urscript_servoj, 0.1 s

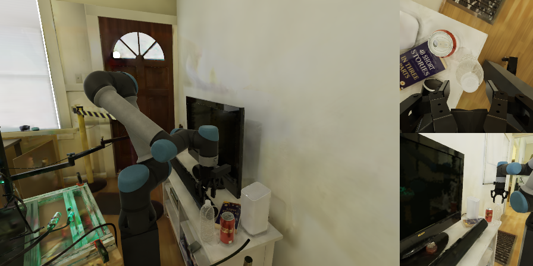R joints -227 -114 146 -122 -90 23, 278 -101 213, 0 0 -100, -94 -34 0, 54. Camera -44 -722 676, 40 88 -25, 91 -42 0
servoj([-3.9663, -1.9843, 2.5397, -2.1248, -1.5646, 0.4013])
rq_move(94)

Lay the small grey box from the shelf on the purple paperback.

servoj([-3.9882, -2.1231, 2.3753, -1.8897, -1.4683, 0.4451])
rq_move(92)
